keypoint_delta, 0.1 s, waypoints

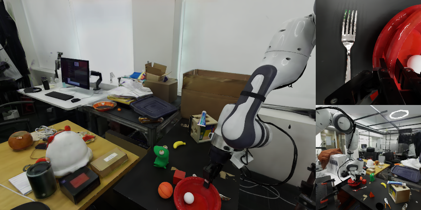R 220 533 470, -24 95 -21, -72 -32 -62, 17. Camera 610, 1 37 93, 100 -2 0

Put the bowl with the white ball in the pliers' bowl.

R502498500515507513485493487
